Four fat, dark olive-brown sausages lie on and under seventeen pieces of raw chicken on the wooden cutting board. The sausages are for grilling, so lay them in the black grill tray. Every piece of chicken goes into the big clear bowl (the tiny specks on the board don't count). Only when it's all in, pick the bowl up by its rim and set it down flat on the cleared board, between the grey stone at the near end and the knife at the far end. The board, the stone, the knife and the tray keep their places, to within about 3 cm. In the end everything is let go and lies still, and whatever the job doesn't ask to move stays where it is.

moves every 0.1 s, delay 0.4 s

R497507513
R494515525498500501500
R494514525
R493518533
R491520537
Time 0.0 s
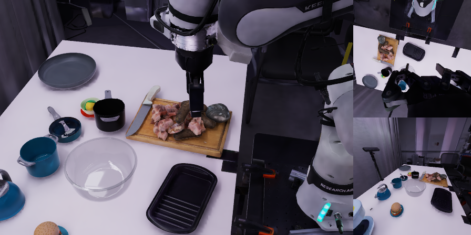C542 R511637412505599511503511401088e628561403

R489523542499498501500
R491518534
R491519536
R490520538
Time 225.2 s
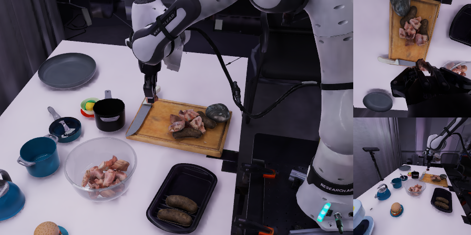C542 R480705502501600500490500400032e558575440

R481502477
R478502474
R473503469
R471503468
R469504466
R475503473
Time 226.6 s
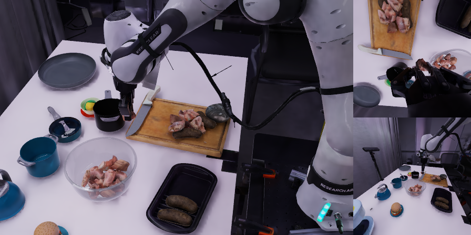C542 R460707480500600501492501400032e550577434

R477506471
R476509470
R473512467
R479510473
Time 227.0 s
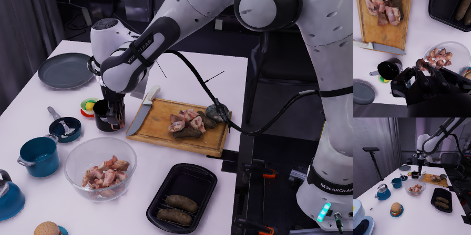C542 R452708471499600501492501400032e547580432

R481519476
R483527480
R482535480
R485529485
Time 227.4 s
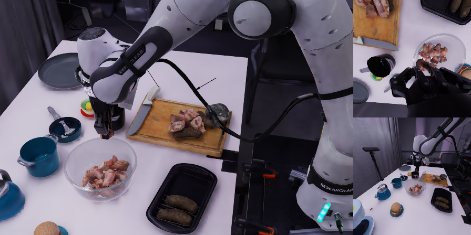C542 R445710462499600501492501400032e542583430

R487534489
R490538494
R492534497
R494529499
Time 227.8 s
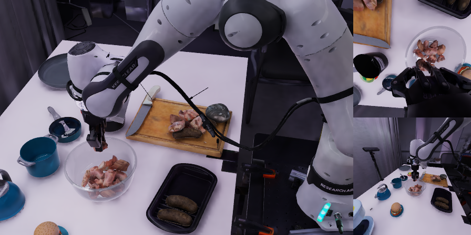C542 R441718456501600501492501400032e537589429

R494517499
R494506499499502502490
R497503498499502501515
R498503498499502501515
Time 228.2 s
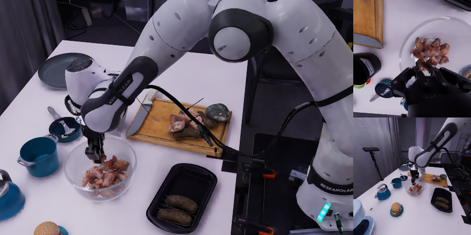C542 R440729455501600501492501400032e533594429

R498503498499502501515
R498503498499502501508
R498501498
R498500498
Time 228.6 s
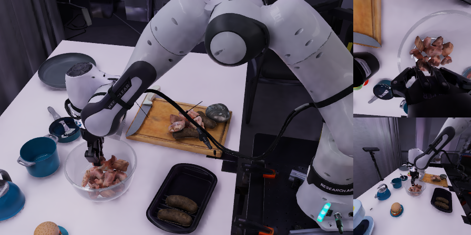C542 R439730455501600501492501400038e532596429

R499499498
hold
hold
hold
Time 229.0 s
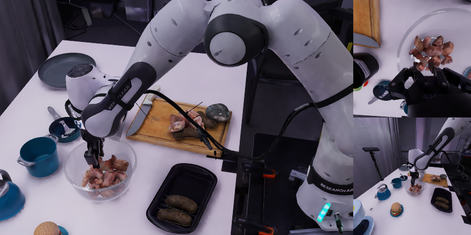C542 R439731455500600500491500400047e532597429

hold
R501485500
R501470501
R509452506500499500534
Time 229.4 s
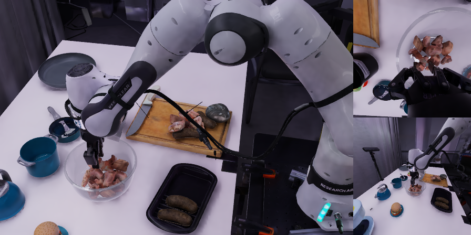C542 R439730454500600500490500400047e532596430

R518436511500499499534
R533439518500497498531
R545448522499494497521
R550461521499493497512
R554474522499492497500
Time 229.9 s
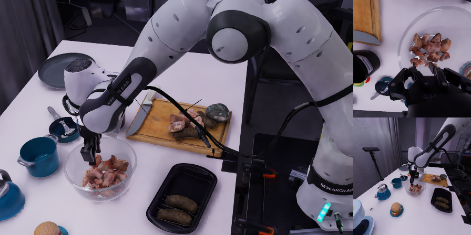C542 R436723456497600501490500401059e535593430

R556483522499491497500
R554487521499491497500
R553488523499491498500
R551489524499491499500
